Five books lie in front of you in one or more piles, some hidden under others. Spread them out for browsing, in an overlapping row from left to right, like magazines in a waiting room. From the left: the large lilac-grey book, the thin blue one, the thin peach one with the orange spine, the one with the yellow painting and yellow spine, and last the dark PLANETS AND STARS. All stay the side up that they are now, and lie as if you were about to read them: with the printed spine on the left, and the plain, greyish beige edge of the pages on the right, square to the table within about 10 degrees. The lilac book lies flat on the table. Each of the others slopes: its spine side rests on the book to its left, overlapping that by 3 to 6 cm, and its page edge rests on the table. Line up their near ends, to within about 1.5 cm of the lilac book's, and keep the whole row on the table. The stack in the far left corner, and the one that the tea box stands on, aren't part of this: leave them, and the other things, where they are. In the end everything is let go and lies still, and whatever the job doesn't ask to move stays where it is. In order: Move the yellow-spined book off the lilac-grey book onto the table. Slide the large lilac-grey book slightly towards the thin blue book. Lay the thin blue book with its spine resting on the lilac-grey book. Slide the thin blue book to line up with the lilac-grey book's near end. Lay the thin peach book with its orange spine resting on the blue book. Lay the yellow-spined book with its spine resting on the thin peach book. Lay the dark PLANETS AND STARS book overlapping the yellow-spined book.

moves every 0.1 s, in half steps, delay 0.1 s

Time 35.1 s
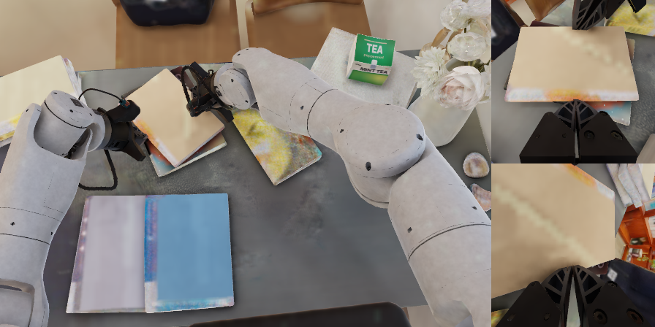C569 R470713371450582528445445563000e546619299 L443713345532590530569500428000e415645247

R467452472498494504500 L523442512504504496500
R466430476497492506500 L521420512507504495500
R464436476497492508500 L519430512507504495500e496496502
R466454474495494506500 L519448510506504497500e502500504
R468476475495494506500 L523468508504504496500
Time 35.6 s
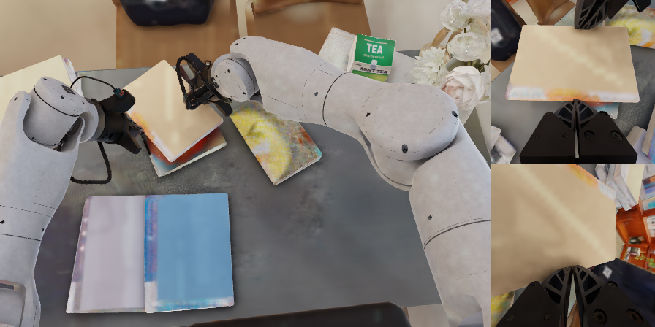C569 R470702371451582529445445563000e552614302 L443702346531590531570500429000e414644247

R464484476497492506500 L523480506505506494500
R464488474495492506500 L519486506505504494500
R465490472495492506500 L519486506504504496500
R464488474497492508500 L521486506502504496500
R464488476497492508500 L521486506502504496500
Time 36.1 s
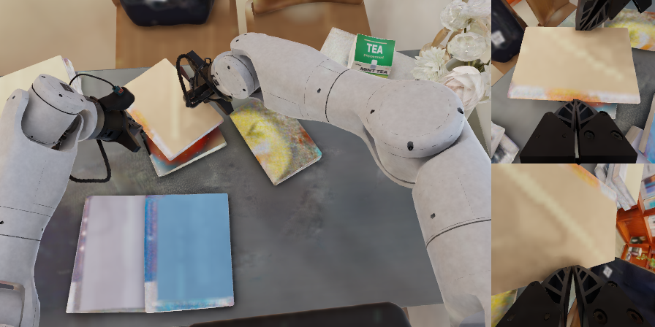C569 R471702371451582529445445563000e553613303 L443702346532590531570500428000e413644247

R464490474497492506500 L519486506505504494500
R464490474495492506500 L519486506505504494500
R464490474495494506500 L519486506504504496500
R464490474497494506500 L521486506504504496500
R468490460497494508500 L526486499502506496500
